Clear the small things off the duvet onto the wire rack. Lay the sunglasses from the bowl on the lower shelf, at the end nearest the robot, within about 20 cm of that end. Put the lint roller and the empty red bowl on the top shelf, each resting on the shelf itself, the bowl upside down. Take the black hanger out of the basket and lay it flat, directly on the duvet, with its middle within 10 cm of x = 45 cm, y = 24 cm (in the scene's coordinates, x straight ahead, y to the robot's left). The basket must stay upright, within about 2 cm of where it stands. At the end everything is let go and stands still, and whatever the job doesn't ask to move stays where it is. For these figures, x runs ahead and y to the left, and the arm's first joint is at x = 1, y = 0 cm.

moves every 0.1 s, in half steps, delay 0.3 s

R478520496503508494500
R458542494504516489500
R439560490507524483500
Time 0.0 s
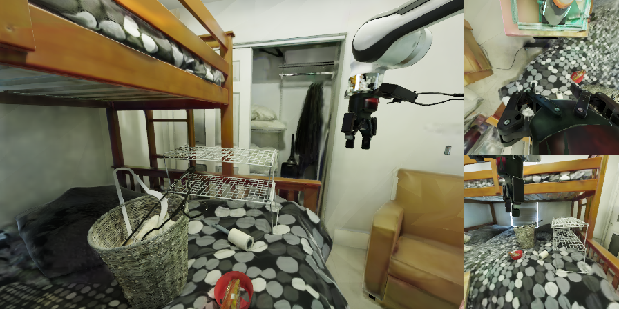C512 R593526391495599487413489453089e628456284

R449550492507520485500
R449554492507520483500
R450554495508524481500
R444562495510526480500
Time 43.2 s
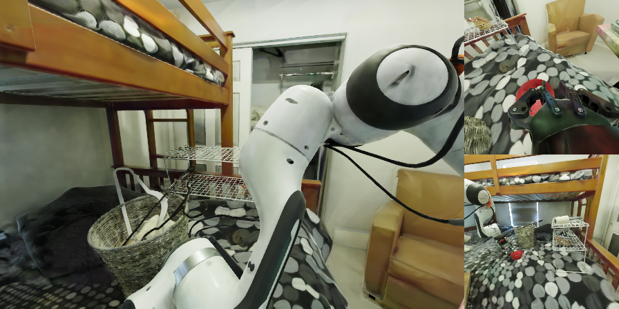C512 R509617359559550564563520425040e550495327

hold
hold
hold
hold
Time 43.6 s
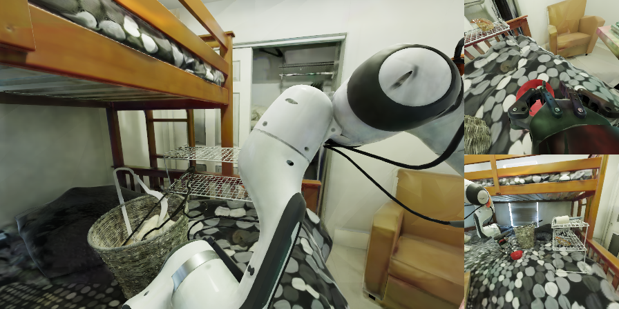C512 R509617358559549564564520426040e549495326

hold
R500524498505502505500
R502546500510502510500
R500566502510500510500
R495578505510498510500
R491566506507498507500
R489550506505498507500
R487532506505498507500
R485518505502498509500
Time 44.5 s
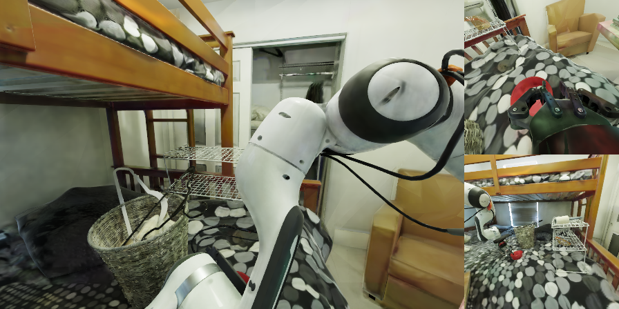C512 R511624358559548565563524426040e547499326

R485512503502498509500
R487510504502498509500
R489508504503498507460
R491510502503498507460
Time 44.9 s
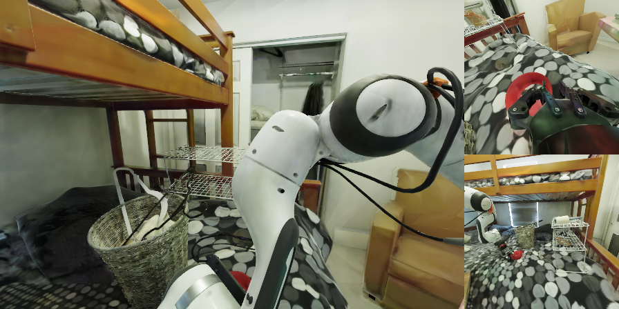C512 R511628359559547566563524426040e545503327

R491510502503498507462
R491508502503498507472
R496506501501498504481
R498502502502498502491
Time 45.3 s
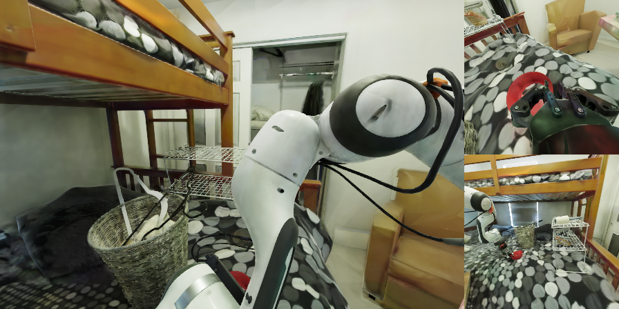C512 R510629359558548566563525426024e545503327

R500500500500498500494
R502498500500500500494
R502498500500500500494
hold
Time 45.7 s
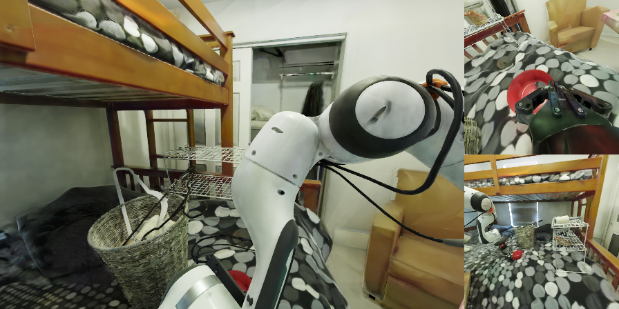C512 R509630359557548567563527427007e545503326

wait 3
R502474500
R502448500
R504424501
R506404499
R511418494
R514440490497502495494
R518464491495502493494
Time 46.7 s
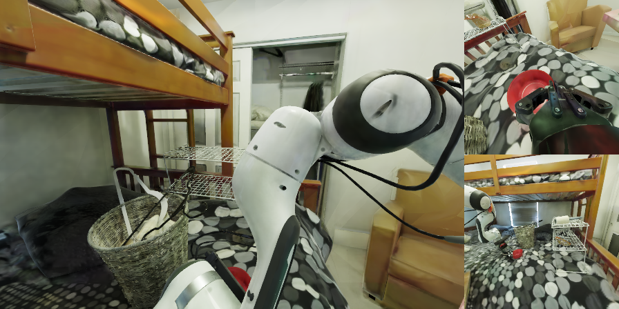C512 R508626360556548568563529428007e546501326

R520480492495502493494
R518486491495502493494
R516486493495504493494
R511484494497504495494
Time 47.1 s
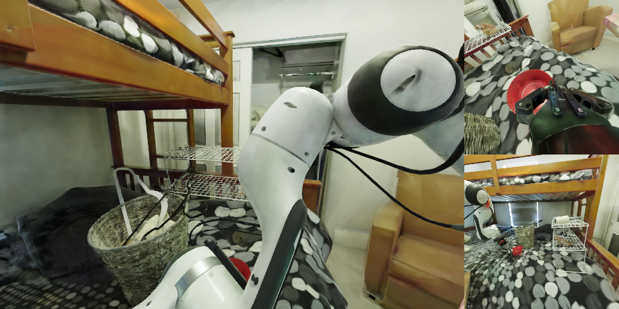C512 R507619360554549568563530428007e548495325

R507486497
R502492498
hold
hold
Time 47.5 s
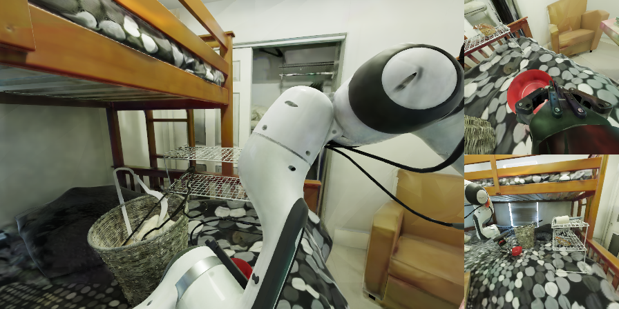C512 R509618359556548567563528427007e548495325

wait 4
R499480514507496485494
R501456529514492470494
R496438542518488459494
R487434548521484453494
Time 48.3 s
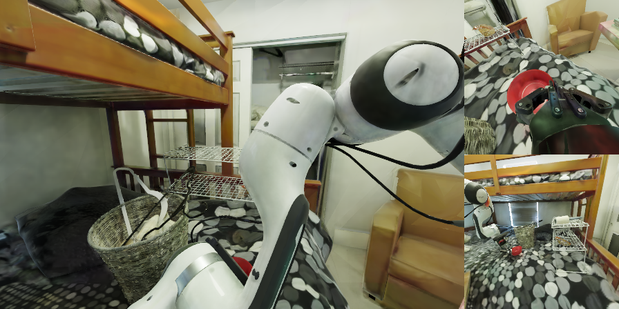C512 R510616359557548567563527427007e549494325

R482436552523482452494
R480438553524482450494
R480438553526484450494
R480438553526484450494
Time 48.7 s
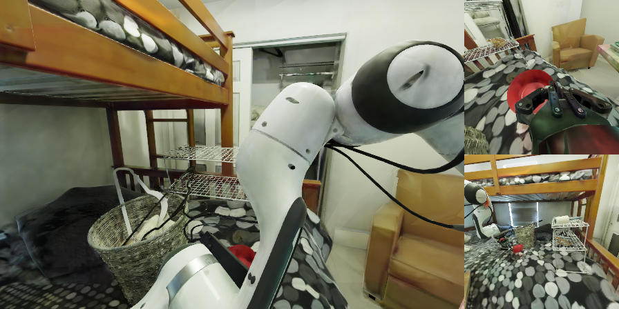C512 R512606364562531572570519431007e548495323

R480436553526484450494
R480434553524484448494
R478432551524482448494
R478432551526482448494
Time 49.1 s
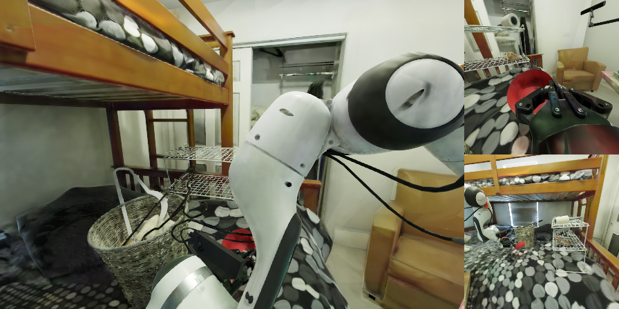C512 R513595371562507578578507438007e545499320

R480432549526482448494
R483430548526482448494
R485430546524482448494
R486428544524480448494
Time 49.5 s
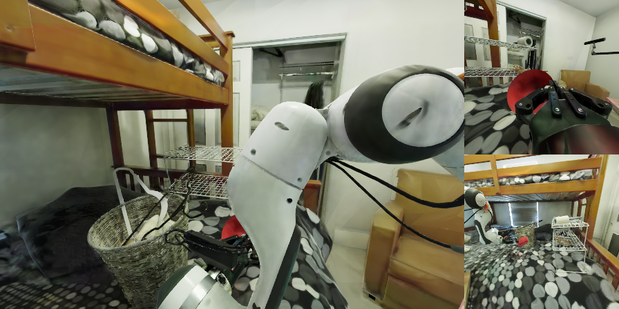C512 R512585379555484582582492443007e543501318

R486426544525480446494
R486422542525480446494
R484418542525482446494
R484416542525484446494
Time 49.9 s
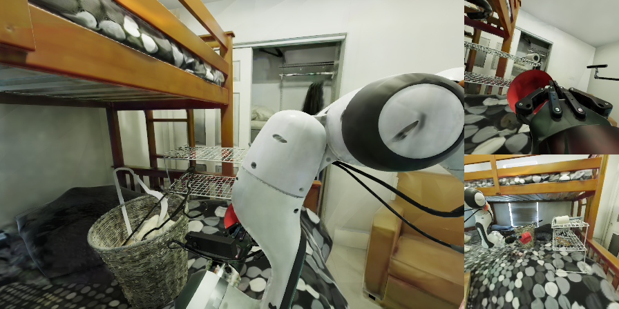C512 R512574387543462582581477446007e542502317

R480416541524488448494
R478418541524490448494
R474422540526494448494
R472424540528496448494
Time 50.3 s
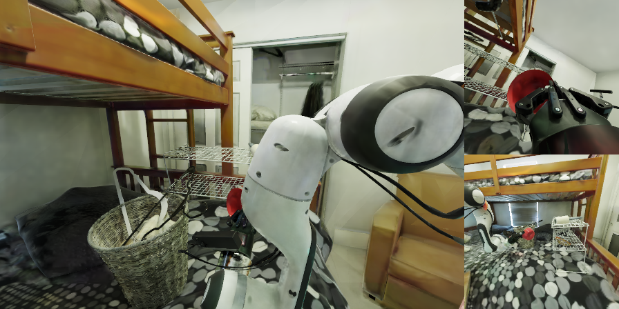C512 R511564394526443578576463447007e543501317

R469428537530500449494
R465430536532504449494
R461436535534508451494
R455440532535510454494
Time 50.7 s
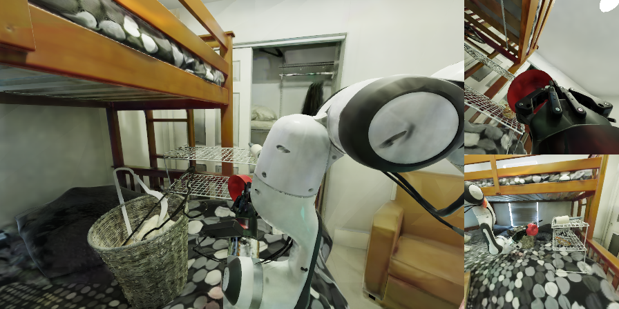C512 R510553402510429570566452442007e544499317

R451448531539512456494
R445454530541514457494
R439460531543516457494
R433464530542516459494
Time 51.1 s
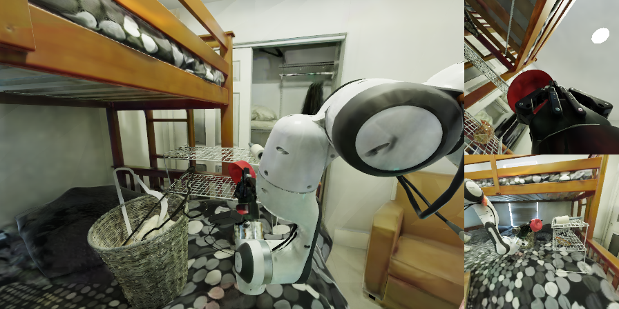C512 R508542409497419558550449431007e544499319

R431470532542518459494
R429474533540520459494
R426482537537522456494
R423488540533522453494
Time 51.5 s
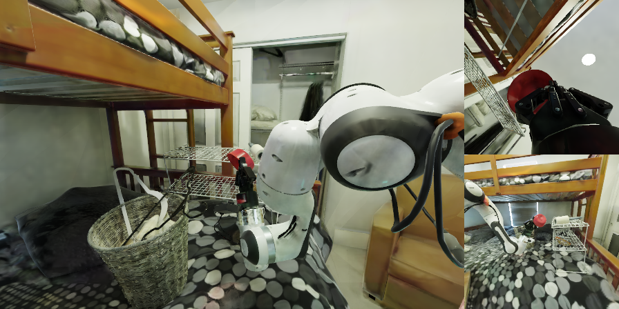C512 R504534416486411544533454418007e543503320

R420494544525524452494
R420498546521526451494
R420506546518528450494
R420510548514528450494
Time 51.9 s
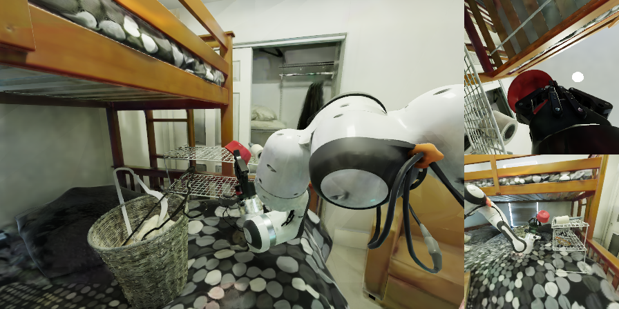C512 R499529423474409533512463408007e541508322

R422516548508530449494
R424520549503530450494
R426526547499532449494
R428530545497532451494
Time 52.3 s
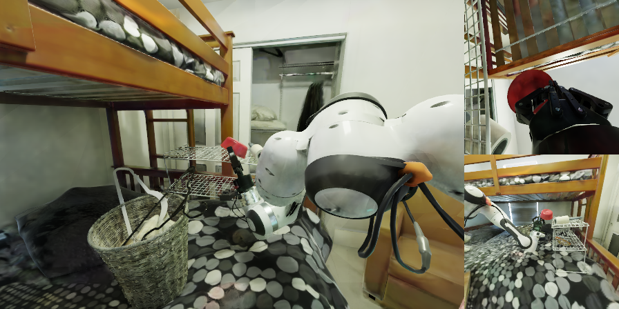C512 R492528432460414533489469406007e540510321

R430532546495534452494
R432530546495534452494
R437534551494532456494e492504476
R445534553493528460494e493512484
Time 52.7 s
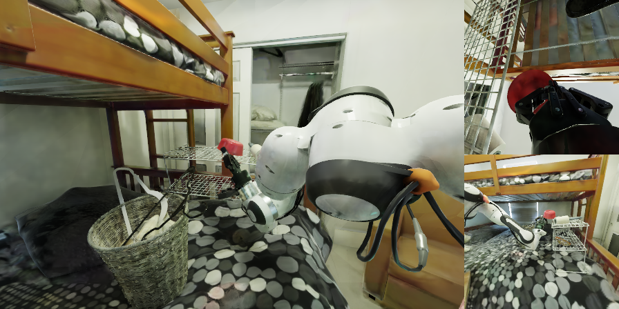C512 R486531441449425543466472410007e540509319

R453530542496520469494
R463534534499510475494
R468536527501504482494
R473538525503500484494
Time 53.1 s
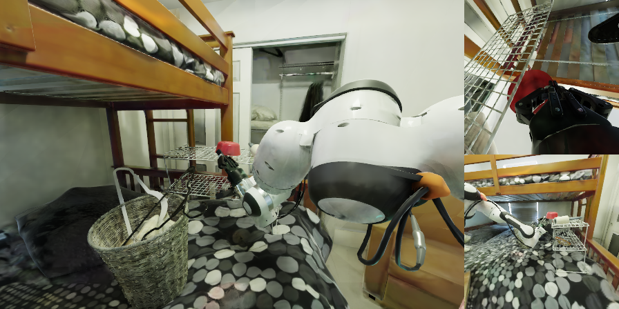C512 R481535449446437556446475420007e540508316

R473534523503498486494
R474530521504498491494e490546512
R474528519504498491494e490544510
R472526517501496492494
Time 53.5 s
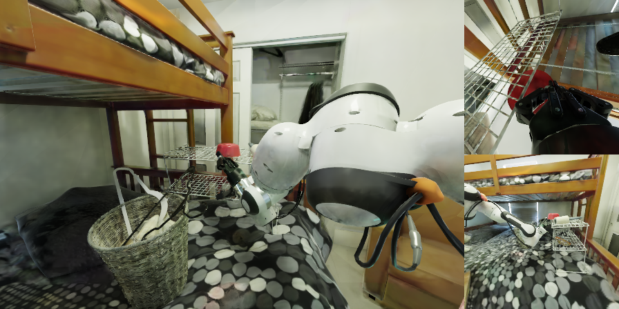C512 R481538453445441559441478422007e539510317

R475526516501496494494
R478524518501496494494
R479520514
R477516512
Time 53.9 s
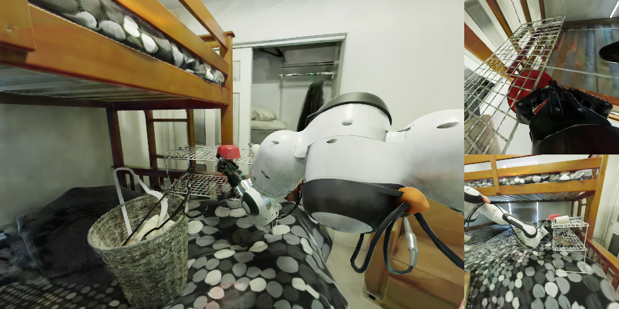C512 R481541456444442559440480423007e539513318

R476512508
R475510503
R477510504
R477510504
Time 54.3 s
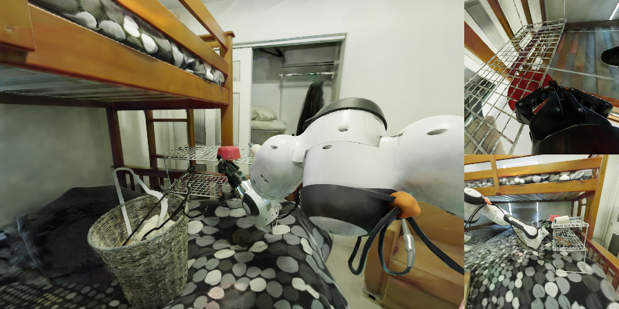C512 R481542457443442558440481423007e538515320

R481510503
R485506501
R493504503
hold
